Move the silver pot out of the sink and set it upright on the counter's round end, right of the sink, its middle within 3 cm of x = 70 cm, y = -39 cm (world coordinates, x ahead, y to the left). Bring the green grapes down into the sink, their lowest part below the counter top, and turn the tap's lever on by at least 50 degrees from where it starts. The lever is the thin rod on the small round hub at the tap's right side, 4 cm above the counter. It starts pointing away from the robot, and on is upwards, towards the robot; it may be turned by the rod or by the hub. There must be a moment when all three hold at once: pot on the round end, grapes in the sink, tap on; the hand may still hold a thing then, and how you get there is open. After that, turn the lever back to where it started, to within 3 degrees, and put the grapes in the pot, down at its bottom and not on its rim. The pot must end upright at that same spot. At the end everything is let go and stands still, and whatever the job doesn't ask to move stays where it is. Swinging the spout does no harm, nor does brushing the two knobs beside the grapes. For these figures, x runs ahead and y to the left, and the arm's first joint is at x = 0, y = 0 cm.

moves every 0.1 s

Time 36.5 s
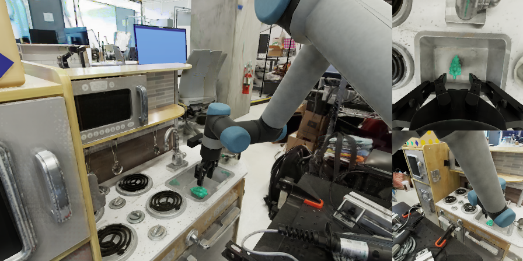C521 R514622430489599507558500582060

R498496501
R499496501
R499496501
R499497501
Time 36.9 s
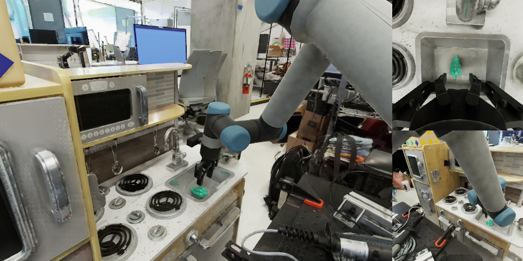C521 R514621430489599508558500582060

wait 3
R497505500500501500500
R495510500500503500500
R493514499500505500500
R494516499500505500500
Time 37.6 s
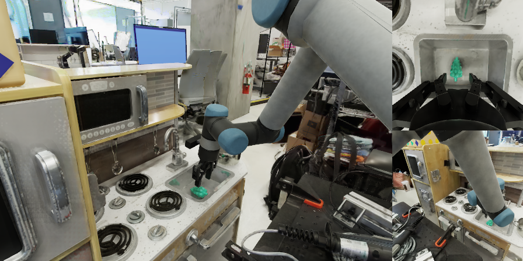C521 R512624430489599508561500579060

R494517499500504500500
R496518499
R497518500
R498519500
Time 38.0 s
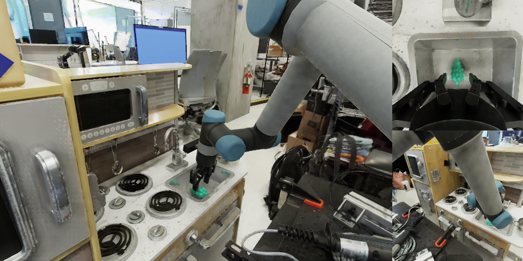C521 R510629430489599509563500578060

R498520501
R498520500
R499516500
R500511500
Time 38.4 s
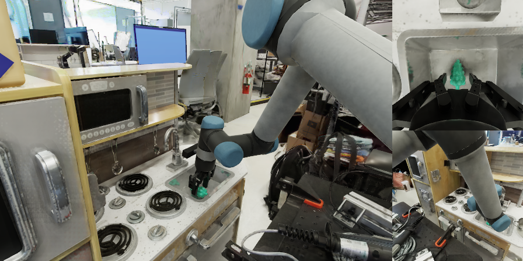C521 R509634431489599509563500578060

R500507500
R500506499
R501504499500500500460
R501504499500500500460
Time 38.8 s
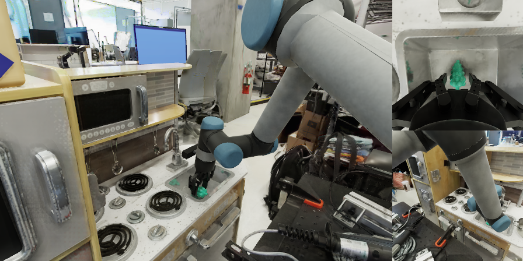C521 R509634431489599509563500578051

R501503499499500500460
R501502499499500500460
R502500498499500500460
R502500498499501500460
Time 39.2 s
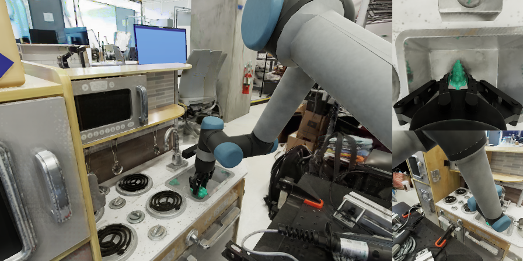C521 R509634431489599509563500578041

R502496498500500500460
R502492498
R502470500
R502450502
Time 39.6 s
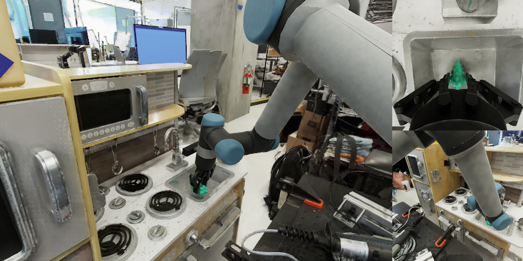C521 R510628430489599509563500578041

R508439512
R514442520
R522449530
R526452535
